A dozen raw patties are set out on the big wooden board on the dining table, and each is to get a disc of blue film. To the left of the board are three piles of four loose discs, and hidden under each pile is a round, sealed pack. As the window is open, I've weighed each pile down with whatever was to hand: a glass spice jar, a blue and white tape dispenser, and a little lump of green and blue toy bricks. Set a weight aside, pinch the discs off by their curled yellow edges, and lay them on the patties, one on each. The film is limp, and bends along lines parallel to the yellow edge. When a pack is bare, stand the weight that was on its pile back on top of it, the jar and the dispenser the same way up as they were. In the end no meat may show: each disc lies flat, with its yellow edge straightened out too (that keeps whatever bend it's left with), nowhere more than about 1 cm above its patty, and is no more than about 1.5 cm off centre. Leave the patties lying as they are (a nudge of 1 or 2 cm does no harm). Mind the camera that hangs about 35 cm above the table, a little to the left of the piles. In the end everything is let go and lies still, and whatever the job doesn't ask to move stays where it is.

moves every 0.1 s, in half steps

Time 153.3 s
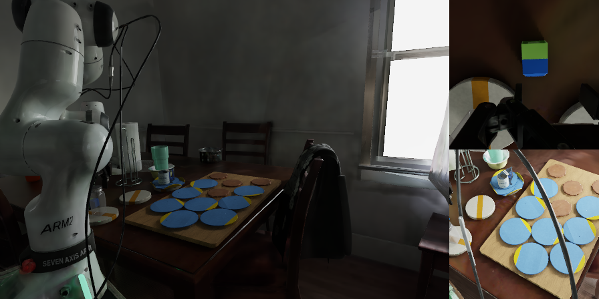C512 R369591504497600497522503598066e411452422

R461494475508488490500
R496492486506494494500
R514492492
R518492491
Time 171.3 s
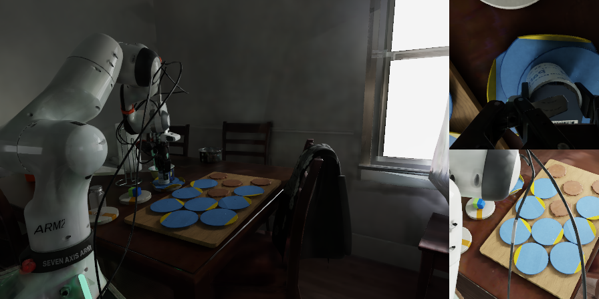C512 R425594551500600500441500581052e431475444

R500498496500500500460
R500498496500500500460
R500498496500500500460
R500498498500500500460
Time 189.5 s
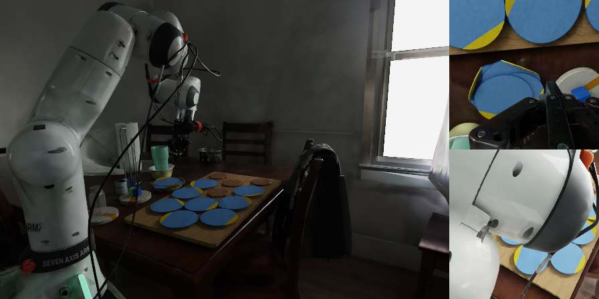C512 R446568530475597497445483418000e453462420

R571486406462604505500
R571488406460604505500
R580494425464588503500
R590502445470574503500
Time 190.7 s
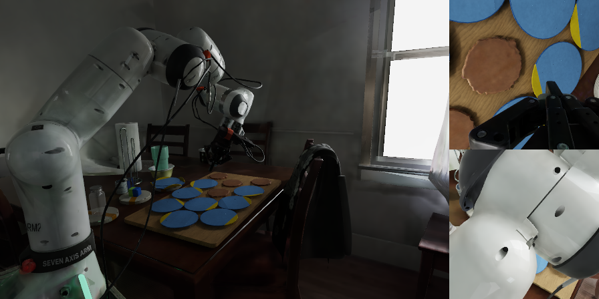C512 R483577518454588487415452478000e467478424

R586558547499496518500
R576560546499496516500
R561554540500496510500
R551546536502496504500
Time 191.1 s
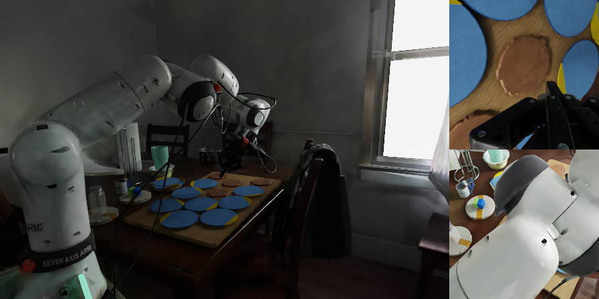C512 R493585521447583485419445479000e472496431

R539534531
R531522525
R523510519502494498500
R516504513502494498500
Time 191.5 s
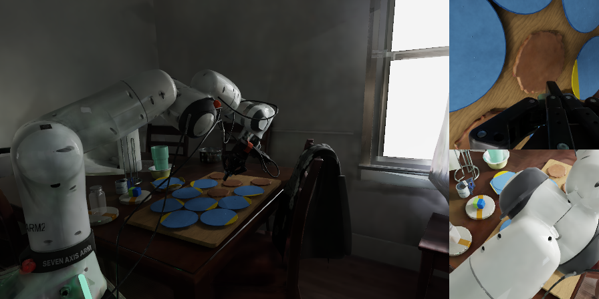C512 R496588523446583485420444480000e471505435

R514502510502494498500e491526516
R512502508504496496500
R510502506504496496500e494510508
R510502506502494496500e494508506
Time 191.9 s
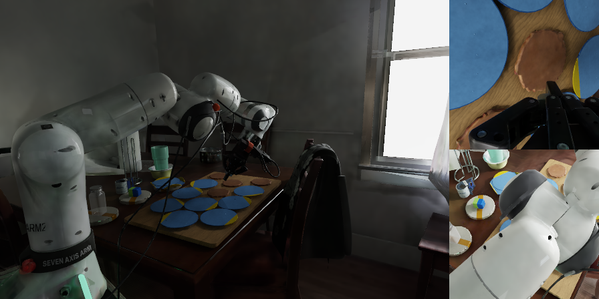C512 R497588524446583485420444479000e471507436

R508502506502496496500e494508506
R506502504e496508506
hold
hold
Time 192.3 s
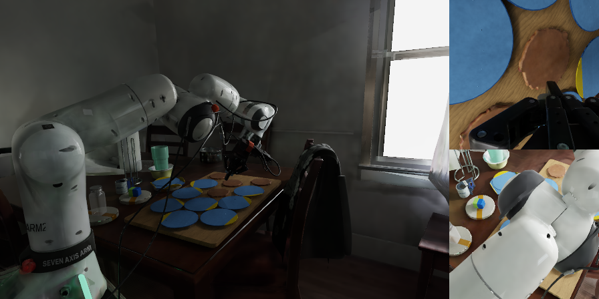C512 R497588525448584485419446477000e470508437

hold
hold
hold
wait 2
R474496511510486500514
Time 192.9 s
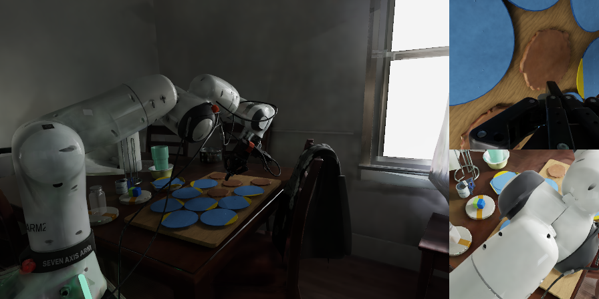C512 R498589525448584485419446476002e470508437

R449492524520472497500
R407486545536450491507
R374478556546432487500
R350470555549418482504
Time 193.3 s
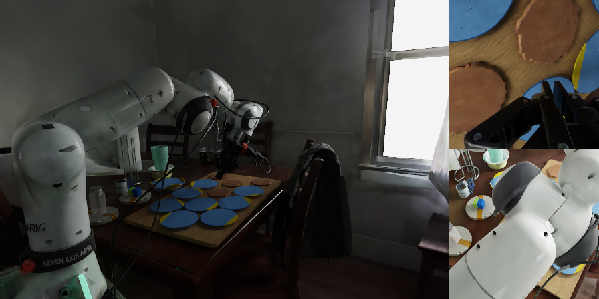C512 R486589535453588489427454449011e468502437

R339466545549410480506
R341470539547406476509
R345474539547406474500
R347476541543404475507
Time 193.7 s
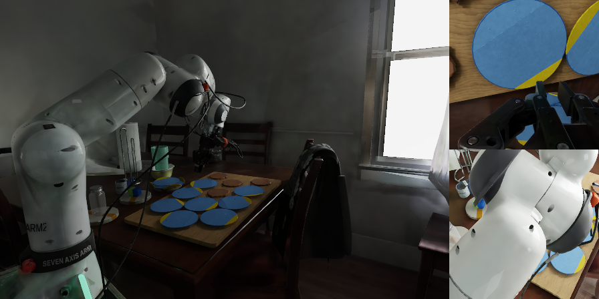C512 R463584545466594493458478412022e462490437

R349478543541402475500
R351476547539402473500
R352476553537402473500
R352474555533400471500
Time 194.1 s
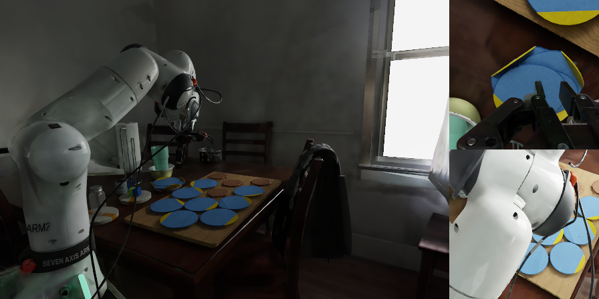C512 R440582554481598497505498400025e454485441

R352472559529400471500
R366500558523410473500
R380528560517422475500
R422558551511450484500
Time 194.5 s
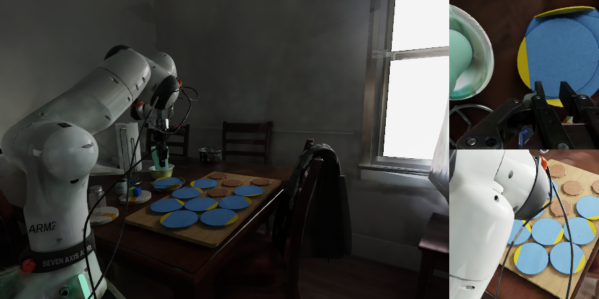C512 R420582562496600501548502413025e444486447

R455584541506474492500
R483584533502490498500
R495572528
R495542526
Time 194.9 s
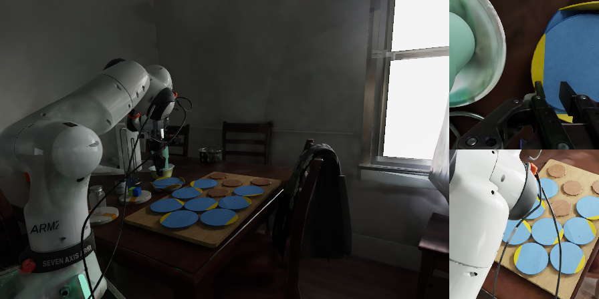C512 R417594564500600499555499416025e439494451

R491518522506498504500
R487500520506498502500
R485492519506498502500
R484492515506498502500
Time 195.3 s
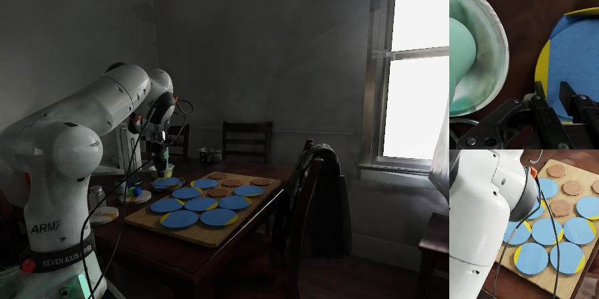C512 R418596565499600499555500417025e439496452

R484496511
R486498508
R492500504
R496502502
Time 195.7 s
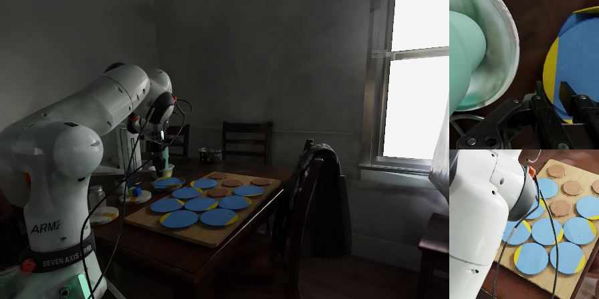C512 R416595567499600501556502417025e438496453

hold
hold
R498500496
R498500496
R498500496
R498500496
R498500496
R498500496
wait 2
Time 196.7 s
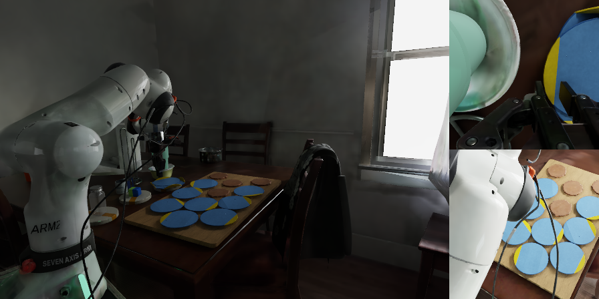C512 R416596567499600502556502417025e438496453

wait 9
R500502500
R498506502
R498510502498502498500
R498516504
R500518504496502496500
R500522504494502496500
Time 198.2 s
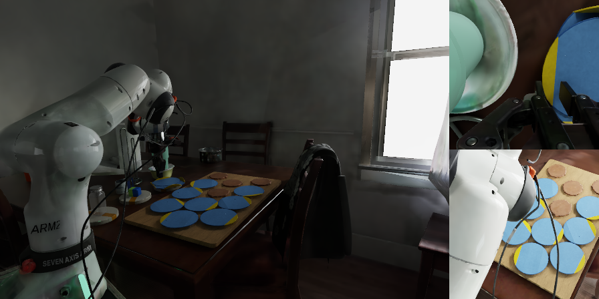C512 R416596566499600501556501417025e438496453

R502520504492502494500
R506516504488502492500
R510512504486502490500
R512512506484502491500
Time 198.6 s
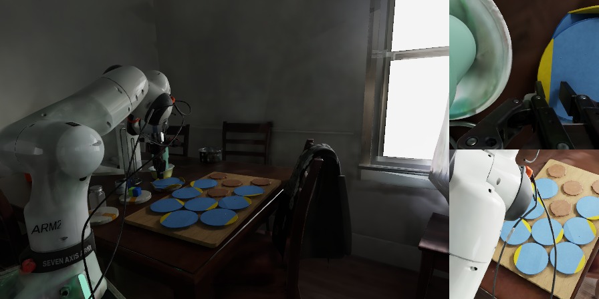C512 R417597565502600497556496417025e436498454

R510512506482502489500
R510514506482502489500
R508516506482502491500
R506516506484502493500
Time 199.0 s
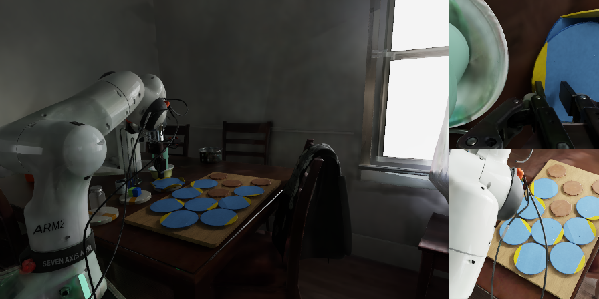C512 R419597565508599490555487418025e431502456

R506520506488502494500
R506522504490502496500
R506522502492502498500
R506518502494502498500
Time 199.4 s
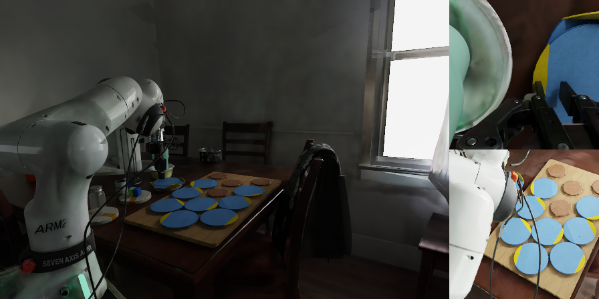C512 R419598565509599487555484418025e427506458

R506516500494502498500
R506514500494502498500
R504514498494502498500
R504510504
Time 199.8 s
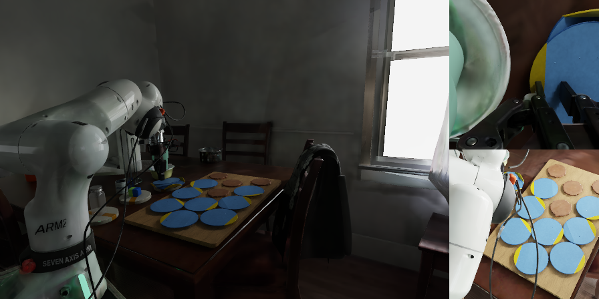C512 R419599565510598485555482419025e426508458

R506504508
R508504506
R508504504
R508504502
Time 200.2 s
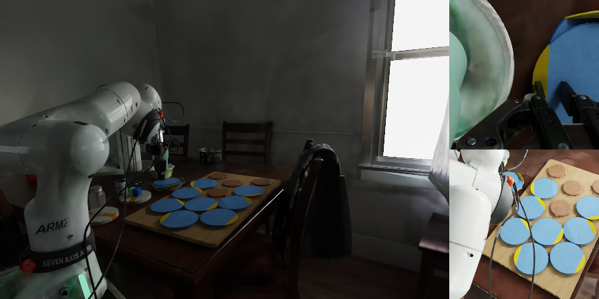C512 R419599565510598485555482418025e425510459

R508504500
R508504500
R508504500
R508490498504502502500
R508478498508502504500
R520454495516510509500
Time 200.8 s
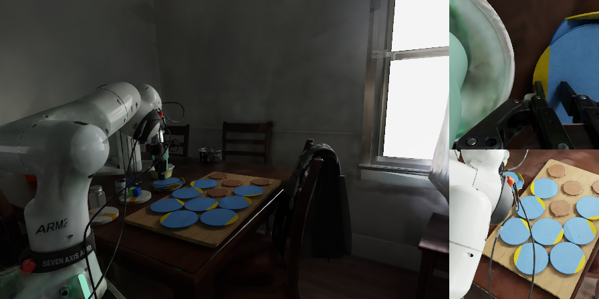C512 R419600566509599485555483418025e426509458

R530430491522520511500
R548420486524550509504
R557420480522576505500
R557436476518596501506
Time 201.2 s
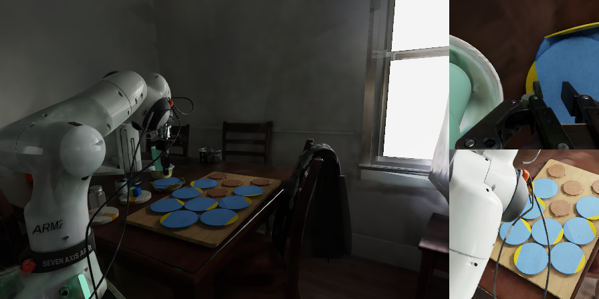C512 R425593567502600493535493406029e435501455

R551454476514606498500
R549468480510610496505
R552474484508612496500
R554474488508612496505
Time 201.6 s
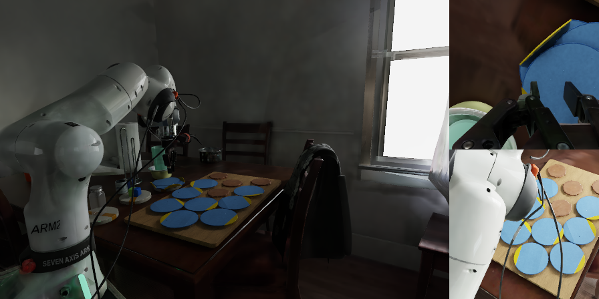C512 R432591565500600495483495402035e439495452

R558474492510614496500
R562476492508614496505
R562480492508614496500
R550508490508590496500
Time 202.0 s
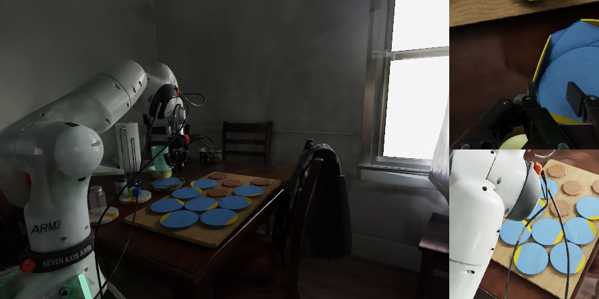C512 R439591566499600497434497425040e440494451

R538536491508568496500
R524548491506542498500
R512548494506526498500
R506528498506516500500
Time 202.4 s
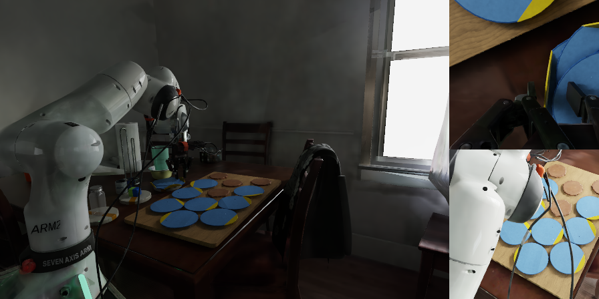C512 R442599564499600497421498439041e441496451

R506508502506510498500
R506498502506508498500
R504498502506508498500
R504498502506508498500
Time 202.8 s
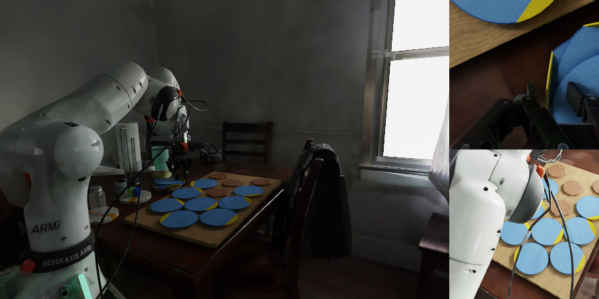C512 R442600564499600497421497439041e441496452

R506498502506508498500
R506498502506508498500
R504498502506508498500
R504494502506508498500
R506490502506508498500
R506490502506508498460
R504490502506508498460
R506490502506508498463
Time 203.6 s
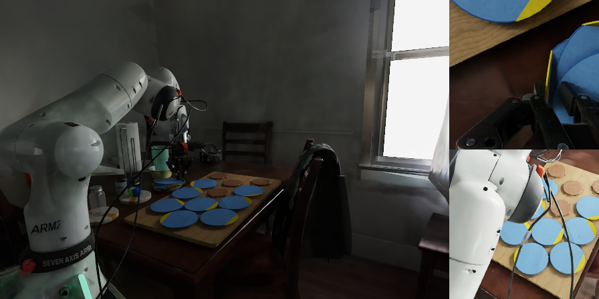C512 R442599564499600497420498439021e441496452

R508492502506508498474
R510492502506508498484
R508492502506508498494
R508490500506506498500
